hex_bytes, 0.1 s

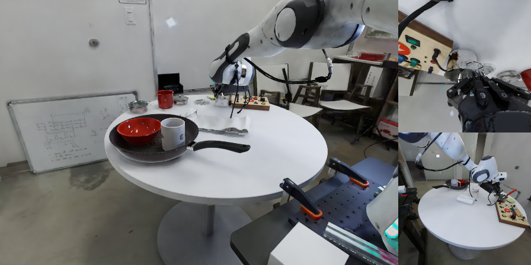R 101 343 1117, -24 81 54, -92 0 -40, 6. Camera 402, 1 45 89, 100 -2 0

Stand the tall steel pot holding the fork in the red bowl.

8057F87EC800800800FEB
